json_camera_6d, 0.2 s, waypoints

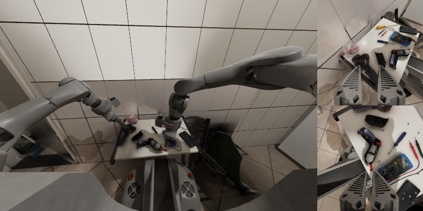R 52 257 630, -12 83 54, 37 -47 80, 21. L -256 134 705, 34 60 72, 68 37 -63, 65. Base. Camera 607, 1 -86 -50
{"right": {"position": [0.052, 0.257, 0.630], "rotation": [-0.921, -0.295, 0.255, 0.373, -0.472, 0.799], "gripper": 0.021}, "left": {"position": [-0.256, 0.134, 0.705], "rotation": [0.647, -0.707, 0.285, 0.682, 0.370, -0.631], "gripper": 0.065}, "base": [0.000, 0.000, 0.000]}

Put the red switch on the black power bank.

{"right": {"position": [0.046, 0.264, 0.642], "rotation": [-0.926, -0.261, 0.272, 0.368, -0.468, 0.803], "gripper": 0.020}, "left": {"position": [-0.256, 0.134, 0.705], "rotation": [0.647, -0.707, 0.285, 0.682, 0.370, -0.631], "gripper": 0.065}, "base": [0.000, 0.000, 0.000]}
